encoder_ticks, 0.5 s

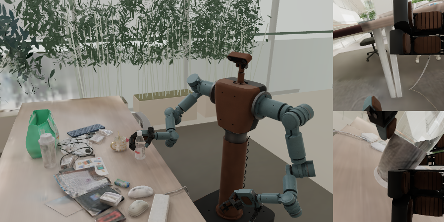R joints 139 -76 -6 62 -49 -80 -6, 585 -222 125, 37 78 -50, -86 50 14, 50, tips -70 -70 109, -85 -134 118, -60 -143 115, -14 -82 62, 5 -92 52. L joints -81 -75 -124 77 -77 -106 -1, 364 363 -104, 82 33 -47, 33 -94 -9, 147, tips -81 47 121, -118 210 87, -92 222 82, -12 82 61, 8 92 53. Torso joints 54. Base. Camera 1380 1143 927, -55 -76 -34, -81 59 0
3625,1187,1983,2753,1485,1134,1978,50,-70,-70,109,-85,-134,118,-60,-143,115,-14,-82,62,5,-92,52,1129,1199,632,2928,1167,839,2034,147,-81,47,121,-118,210,87,-92,222,82,-12,82,61,8,92,53,54,0,0,2048

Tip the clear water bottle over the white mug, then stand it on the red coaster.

3610,1201,2139,2666,1309,1157,1964,29,-70,-70,110,-85,-134,118,-60,-143,115,-14,-82,62,5,-92,53,1129,1199,632,2928,1167,839,2034,147,-81,47,121,-118,210,87,-92,222,82,-12,82,61,8,92,53,54,0,0,2048
